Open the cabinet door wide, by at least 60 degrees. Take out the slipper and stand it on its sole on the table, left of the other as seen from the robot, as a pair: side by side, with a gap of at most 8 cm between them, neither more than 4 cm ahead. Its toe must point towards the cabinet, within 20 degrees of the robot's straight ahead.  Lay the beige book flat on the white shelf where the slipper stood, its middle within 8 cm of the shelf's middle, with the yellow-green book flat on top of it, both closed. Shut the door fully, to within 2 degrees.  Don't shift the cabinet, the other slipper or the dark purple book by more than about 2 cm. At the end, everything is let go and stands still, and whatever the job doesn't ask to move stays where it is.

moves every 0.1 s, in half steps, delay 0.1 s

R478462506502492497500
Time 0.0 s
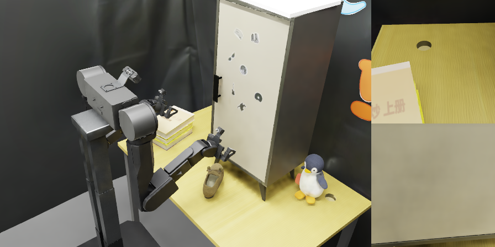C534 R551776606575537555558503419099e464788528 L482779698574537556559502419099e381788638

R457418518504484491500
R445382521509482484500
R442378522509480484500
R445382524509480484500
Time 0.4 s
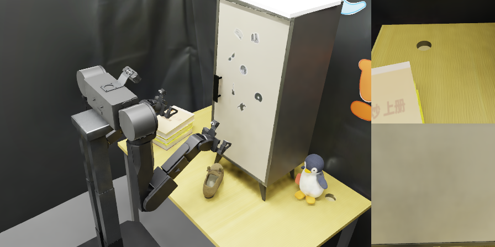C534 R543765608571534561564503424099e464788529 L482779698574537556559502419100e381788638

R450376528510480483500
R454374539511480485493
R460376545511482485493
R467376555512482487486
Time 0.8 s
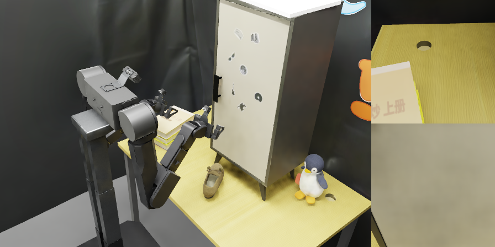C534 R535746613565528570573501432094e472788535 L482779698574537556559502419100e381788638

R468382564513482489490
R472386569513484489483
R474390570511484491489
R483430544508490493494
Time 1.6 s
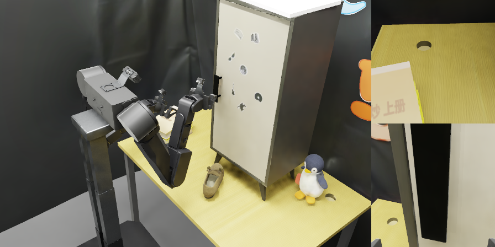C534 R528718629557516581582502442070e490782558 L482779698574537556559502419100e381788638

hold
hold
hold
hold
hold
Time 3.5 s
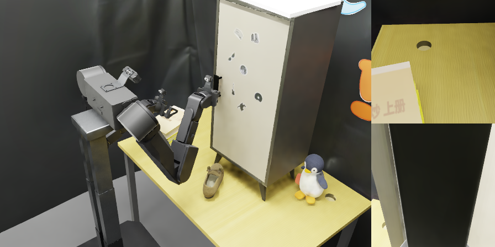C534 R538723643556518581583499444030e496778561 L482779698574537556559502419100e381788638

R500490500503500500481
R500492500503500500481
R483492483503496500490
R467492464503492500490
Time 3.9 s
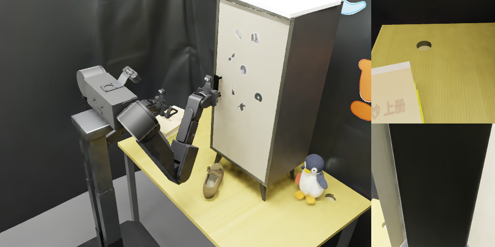C534 R538723643555519581583500444030e496778560 L482779698574537556559502419100e381788638

R452492440503488500490
R444488427505486496490e493514428
R444490424505488496490e493512425
R451490422504490495490
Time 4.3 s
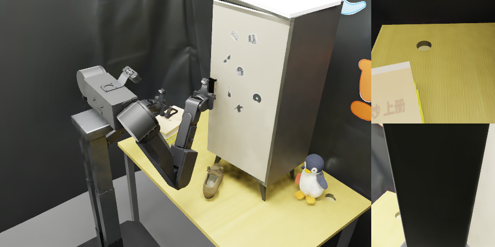C534 R530723635548520586587501451030e496780552 L482779698574537556559502419100e381788638

R455490420504490498490
R457490419502490497490
R464490417504490495490
R467490414504490495490
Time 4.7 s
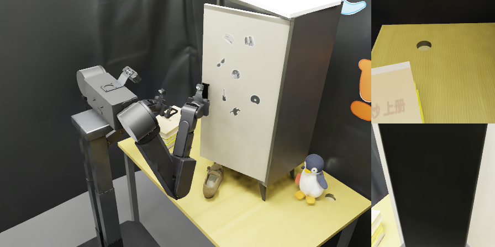C534 R523723623539520590592502460031e495780538 L482779698574537556559502419100e381788638

R469490413504494495490
R477490413502494494490
R482492413502492494490e478472377
R485492412501494496490
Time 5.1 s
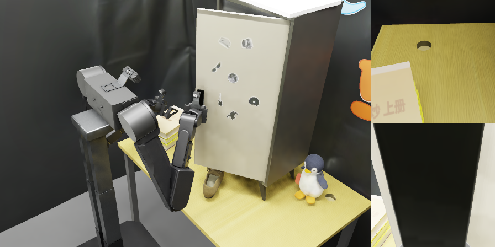C534 R517723608530519594595502469031e492778519 L482779698574537556559502419100e381788638

R491492411499496494490
R494494414501494496490
R497496416500494497490
R502498420500494497490
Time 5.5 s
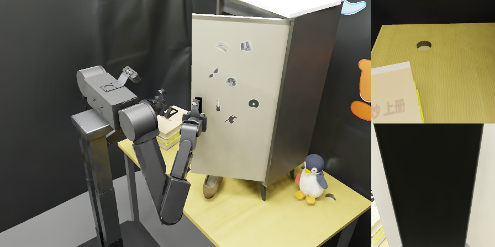C534 R515723595523518596597502477031e485772499 L482779698574537556559502419100e381788638

R506498420500494497490e442466430
R509498420498494499490e446468441
R514498423498492499490
R517498423498492499490
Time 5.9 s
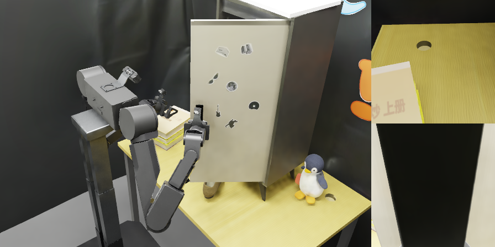C534 R515722578515517597599501485030e474765484 L482779698574537556559502419100e381788638

R521498424497492500490
R525498424499492502490
R528498424497492500490
R530498425497492500490
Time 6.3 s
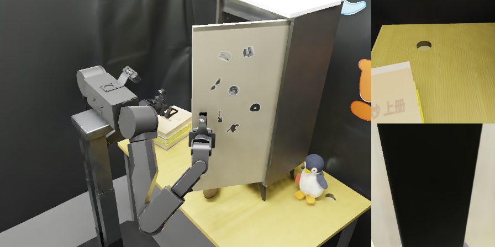C534 R518722564506517598600501493030e469758476 L482779698574537556559502419100e381788638

R534500426499490502490
R538500428499490502490
R539500430496492502490
R542500432496490502490
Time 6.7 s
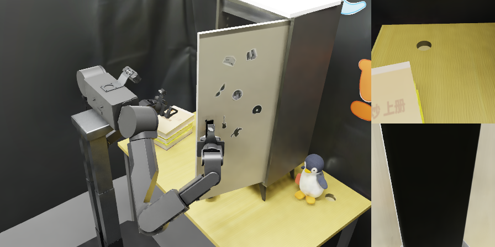C534 R524722550498516599600500502029e470750470 L482779698574537556559502419100e381788638

R546500434498490503490
R542500442498490503490
R527502463498494503490e520428470
R523502472498494503490e520430473
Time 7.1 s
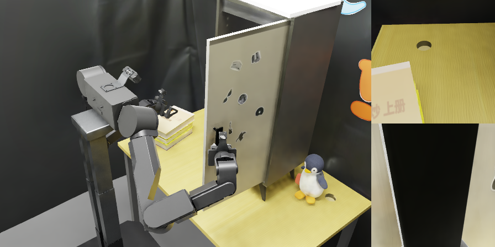C534 R532722538491516598600500509028e476739464 L482779698574537556559502419100e381788638

R522502474496492502490
R522502474497494500490
R519502477499496502490
R516502482e518448489
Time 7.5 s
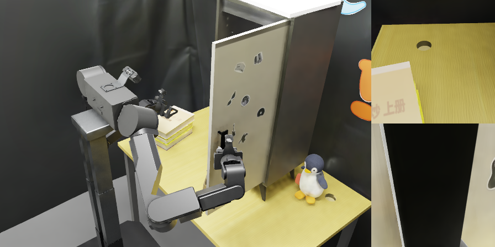C534 R536722534488517598599500512028e480729461 L482779698574537556559502419100e381788638

R511502485498496503490e518448489
R511502485494496501490
R509502487497496500490
R507502488499494502490
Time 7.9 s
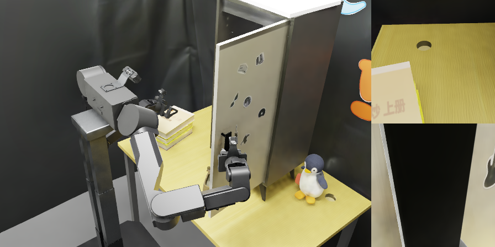C534 R539722531486517598599500514027e483723460 L482779698574537556559502419100e381788638

R507502488
R503502492
R498502496e502478497
R496502499e501480496
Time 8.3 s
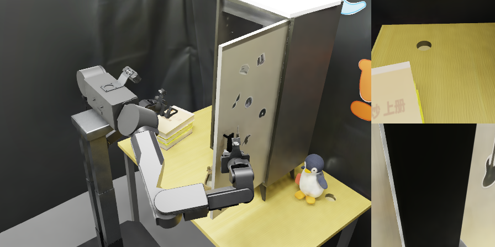C534 R540722529485516598599500515027e485720460 L482779698574537556559502419100e381788638

R496502499
R494502498
R494502498
R496502499
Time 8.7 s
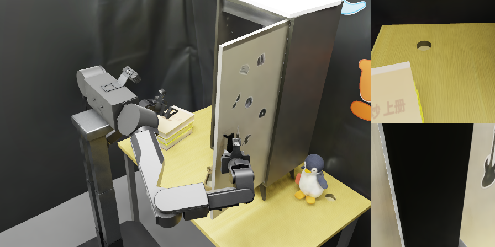C534 R541722529485516598599501515027e485718460 L482779698574537556559502419100e381788638

R496502499
R496502499
R494502501
R494502501
R496504499
R496504499
R496504499497498500530
R496502499497498500530
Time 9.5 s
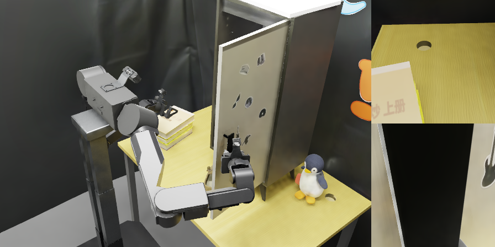C534 R541722529485516598599501515027e485718460 L482779698574537556559502419100e381788638

R497502500497498500523
R499502502499498502506
hold
R499504502
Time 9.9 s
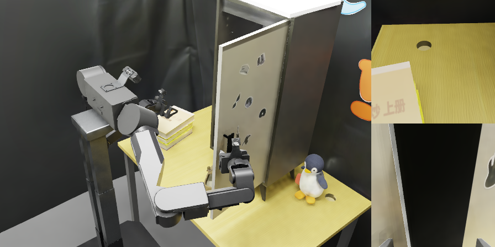C534 R540722529484517597599500516055e485717460 L482779698574537556559502419100e381788638

hold
R501498478500516500500
R504492454500534500500
R491494441502542497500
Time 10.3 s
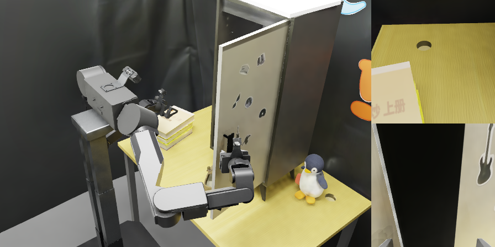C534 R541721527491518598600501509055e482719459 L482779698574537556559502419100e381788638

R484502444501540498500
R458514472500532500493
R439528492497526500493
R422538505499522502500
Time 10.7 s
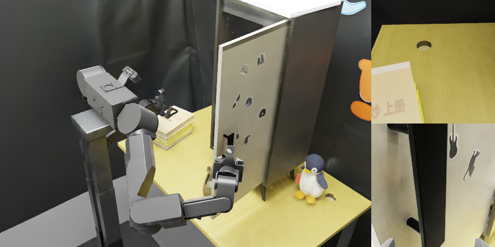C534 R540721518516519597599502484053e466729458 L482779698574537556559502419100e381788638

R449522505500512500500
R450520511498510499494
R449528512496516502494
R427540511498520503500
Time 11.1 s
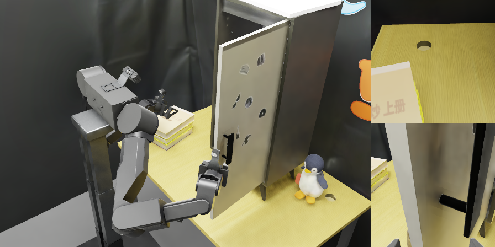C534 R529728519528521594596504471044e448739462 L482779698574537556559502419100e381788638

R447530508498514503500e423526528
R458524527496504505500
R460532540496498509500
R449542549499498512500
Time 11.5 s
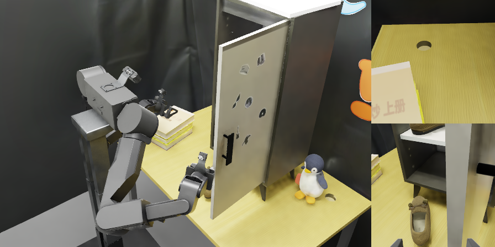C534 R519734521535524591593507463042e435745467 L482779698574537556559502419100e381788638

R462534534499500512500
R471526543499492512500
R476532557498488513500
R471540570497484515500
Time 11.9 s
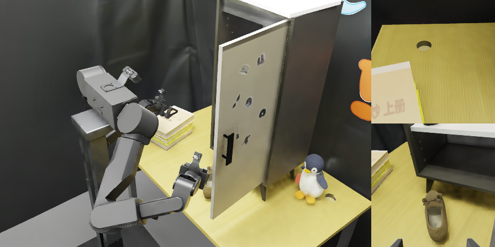C534 R513741529531528591592515464042e430747470 L482779698574537556559502419100e381788638

R478522551499488509500
R481518553501490508500
R484522563502490511500
R478526578503484512500
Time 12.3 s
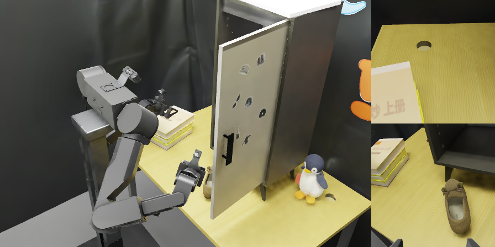C534 R510747539521533592593524471042e431748470 L482779698574537556559502419100e381788638

R484514555502488507500
R496504556502494504500
R506500569501500506500
R502494588504496505500
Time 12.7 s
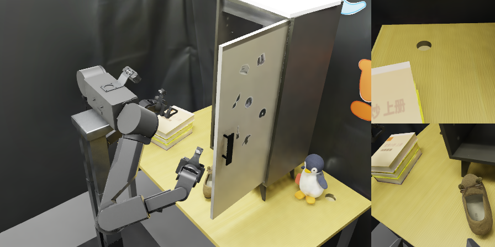C534 R508752549515535593591532474042e436752472 L482779698574537556559502419100e381788638

R497490562503494500500
R506482556504500498500
R521480563503508500500
R521468580507506498500
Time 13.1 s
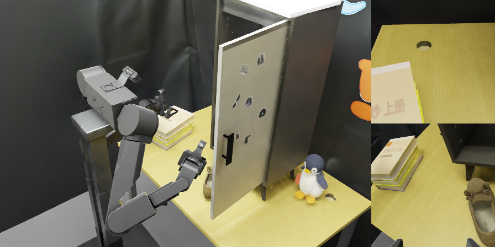C534 R511752561516536592588537471042e443758475 L482779698574537556559502419100e381788638

R510472557505500496500
R510474554504502495500e550528527
R522476561501510498500
R522462575506506495500
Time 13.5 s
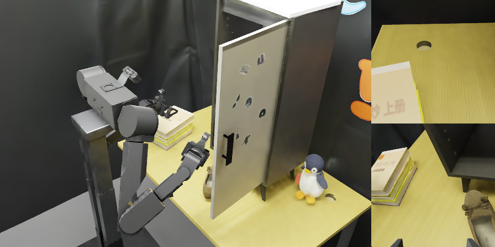C534 R516749571521536591585539465042e452765481 L482779698574537556559502419100e381788638

R511466555508502493500
R511472553505504496500
R522476561503510500500
R521458580510506497500
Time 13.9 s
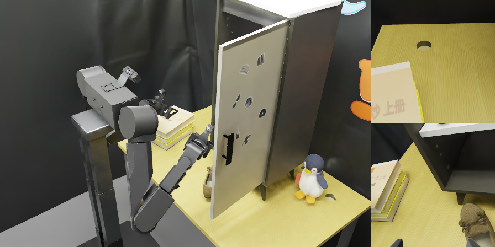C534 R520747580527536589583538459042e462770487 L482779698574537556559502419100e381788638

R510466557508502496500
R510472554507504500500
R521474560504510501500e555530587
R520458581511506498500
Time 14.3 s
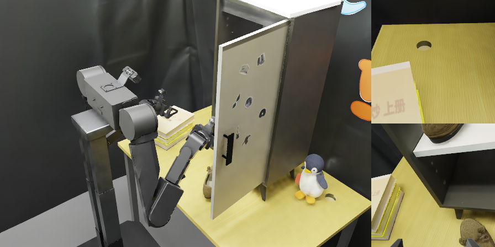C534 R526743592534536587579539453042e475776501 L482779698574537556559502419100e381788638

R513468557508504499500
R515478553504504501500
R532482558502514504500
R533470581506510505500
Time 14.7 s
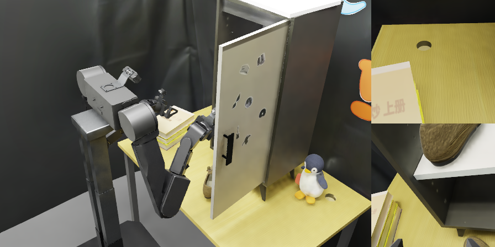C534 R530738602540534585576540448042e485780515 L482779698574537556559502419100e381788638

R518476560506504502500e550494564
R527488552500508503500e549486551
R540492554495516504500
R548482570498516503500
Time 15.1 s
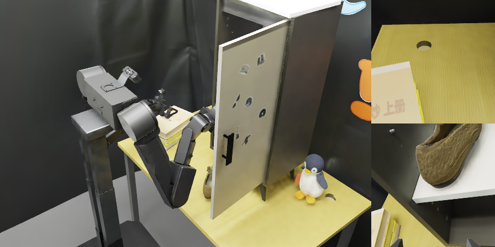C534 R536736612547535581569542441042e494780529 L482779698574537556559502419100e381788638

R526482559502508504500
R529496551497510508500e540480554
R549500548492520507500e548472557
R554492562492518504500
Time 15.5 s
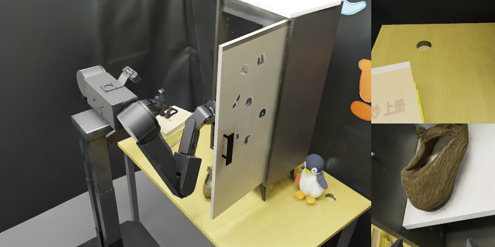C534 R544735620555539574560543432042e501777542 L482779698574537556559502419100e381788638

R554496562492520507500
R550502564493520510500
R545500560493518510500
R528498543495510506500e530470544
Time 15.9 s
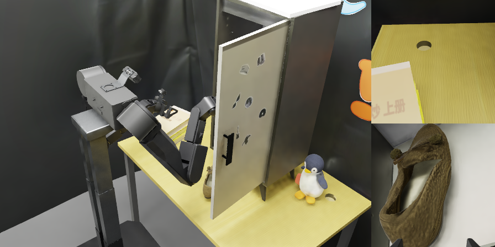C534 R555736629564546561546541421042e508772554 L482779698574537556559502419100e381788638

R523496537498508503500e526472532
R525496530494510501500
R529492528494510501500
R520490530498506503500
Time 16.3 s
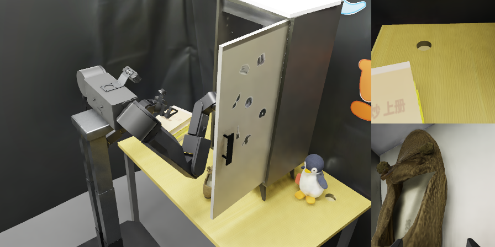C534 R561737634567550554538540416042e512768560 L482779698574537556559502419100e381788638

R512492528499506502500
R511490525499506502500
R508490526
R509486524498504499500e517478520
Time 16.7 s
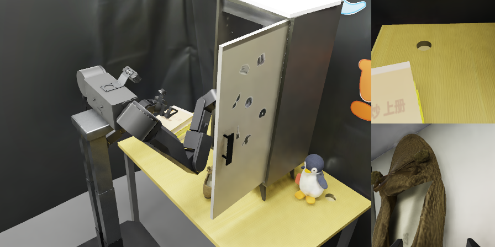C534 R564738636568553550533539414042e513766564 L482779698574537556559502419100e381788638

R508488523e516478519
R507486520497502498500
R506488512
R502486511
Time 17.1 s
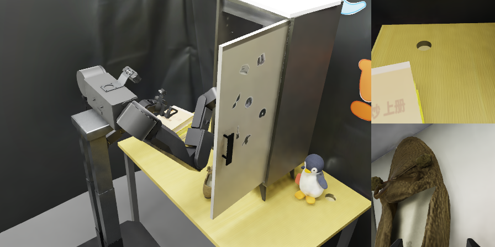C534 R566738639569554547530538413042e515763566 L482779698574537556559502419100e381788638

R499486512
R499484512
R499484512
R497488510
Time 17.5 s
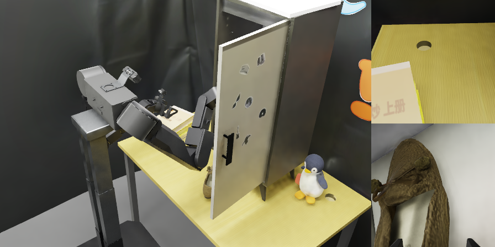C534 R566737639570554547530538412042e515763567 L482779698574537556559502419100e381788638

R495496506
hold
hold
hold
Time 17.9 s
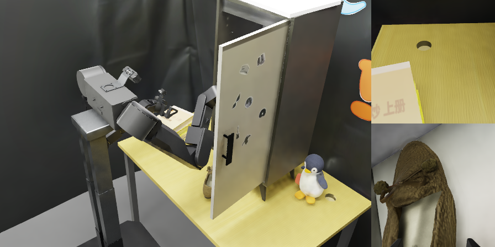C534 R566736640570554548530538413042e516762568 L482779698574537556559502419100e381788638

R506512505492500511500
R513526509483502523500
R523526512482504524500
R522528514481502526500
R522536514480502525500
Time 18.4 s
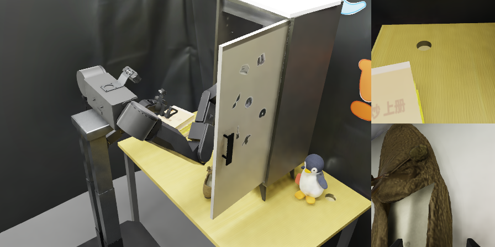C534 R567741643559569543524536410042e520756570 L482779698574537556559502419100e381788638

R545530493472502512500
R543534492486506509500
R525540506494502505500e508484499
R512546514498498506487e506492499
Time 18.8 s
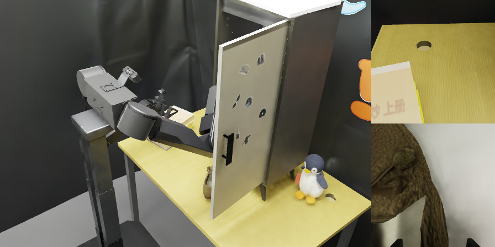C534 R573746645553578534520528406042e531742567 L482779698574537556559502419100e381788638

R518538506494500501487
R517518497500502503493
R509512494
R500508497
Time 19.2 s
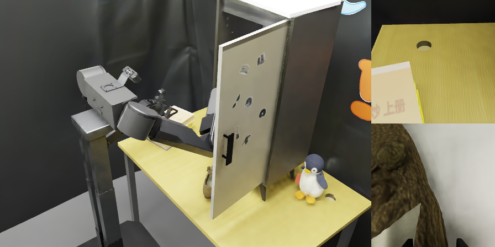C534 R575752646553578533520526405028e531742568 L482779698574537556559502419100e381788638

R498508499
R500508497499500504472
R498508499499500504472
R500506497500500503479
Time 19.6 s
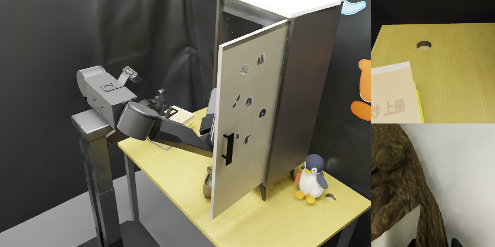C534 R575752646553578533520526406022e531742568 L482779698574537556559502419100e381788638

R500506497500500503479
R501502498500500500479
R501484498
R500468500
